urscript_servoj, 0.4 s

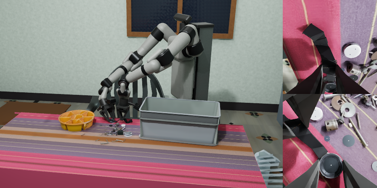R joints -40 6 -47 -47 -9 -10 -67, 494 46 22, -20 60 -77, 94 33 1, 34. L joints -65 23 -86 -72 -83 -50 -19, 430 84 36, 8 -4 -100, 52 85 1, 19. Camera 922 1757 829, -33 -88 -34, -94 35 0
servoj([-0.7021, 0.1066, -0.8204, -0.8211, -0.1539, -0.1697, -1.1761]) # right
rq_move(158) # right
servoj([-1.1276, 0.3975, -1.4988, -1.2554, -1.4492, -0.8751, -0.3316]) # left
rq_move(201) # left

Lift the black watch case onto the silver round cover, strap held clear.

servoj([-0.6927, 0.0958, -0.8077, -0.8043, -0.1664, -0.1813, -1.1877]) # right
rq_move(187) # right
servoj([-1.1277, 0.3876, -1.5013, -1.2457, -1.4515, -0.9030, -0.3256]) # left
rq_move(235) # left
